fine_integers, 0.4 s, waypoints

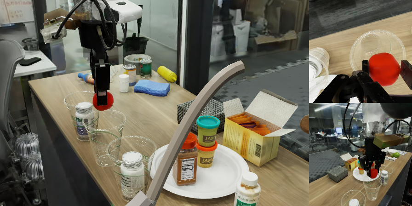R 449 173 166, -2 2 -100, 27 96 1, 43. Camera 204 -490 472, 45 79 -42, 87 -50 0
44854,17259,16588,-4218,-30857,-237,4268

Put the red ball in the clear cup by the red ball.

43869,17597,16383,-4062,-31184,-72,196
